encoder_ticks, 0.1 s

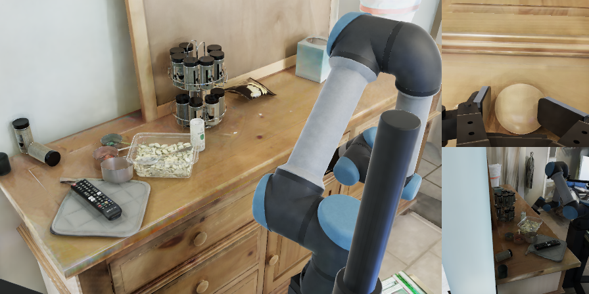R joints -249 -44 125 -181 -53 106, 443 -362 105, 61 9 -79, -15 99 0, 42. Camera -471 584 1083, 70 -43 -57, -52 -86 0
-783,1542,3475,-8,1443,3251,42

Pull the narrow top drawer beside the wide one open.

-782,1545,3475,-10,1442,3252,46
